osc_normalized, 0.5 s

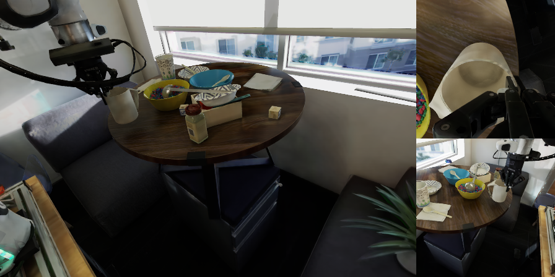R 397 62 116, 0 0 -100, -93 36 0, 4. Camera 209 -600 378, 53 60 -61, 68 -73 -13

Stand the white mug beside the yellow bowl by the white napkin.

[0.162, 0.335, 0.003, 0.000, 0.000, 0.000, 1.00]
